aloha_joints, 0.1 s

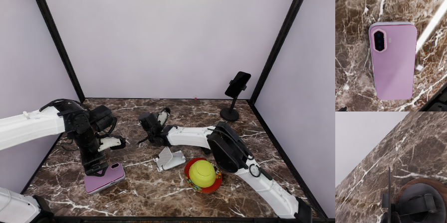R joints 59 152 121 0 44 69, 471 78 67, 92 11 -37, -19 -72 -67, 2. L joints -39 80 65 -74 0 21, 178 257 124, 0 0 -100, -87 -50 0, 94. Camera -144 5 660, 76 0 -65, 0 -100 1
[-0.686, 1.401, 1.131, -1.297, -0.008, 0.366, 0.99, 1.029, 2.645, 2.110, -0.006, 0.769, 1.199, 0.02]

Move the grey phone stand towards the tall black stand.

[-0.686, 1.401, 1.131, -1.297, -0.008, 0.365, 1.00, 1.020, 2.579, 2.124, -0.073, 0.700, 1.142, 0.00]
